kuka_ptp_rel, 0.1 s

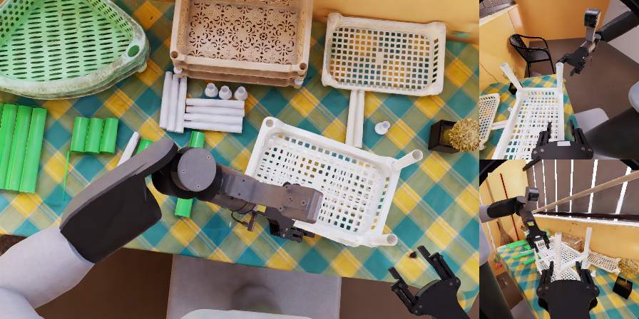R joints -70 13 25 -112 35 -39 61, 161 -219 248, 76 64 -4, 64 -76 -2, 51. L joints -12 38 45 -121 -2 33 -61, 220 -56 220, -15 -75 -64, -98 20 0, 42. Camera 174 56 1079, 16 1 -99, 9 -100 0

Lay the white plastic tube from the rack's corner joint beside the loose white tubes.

R: PTP_REL {A1 -0.07, A2 -0.07, A3 -0.04, A4 0.03, A5 0.02, A6 -0.19, A7 0.09}
R: GRIP(49.8)
L: PTP_REL {A1 -1.09, A2 0.24, A3 1.15, A4 0.42, A5 -0.77, A6 -0.20, A7 0.38}
L: GRIP(41.8)
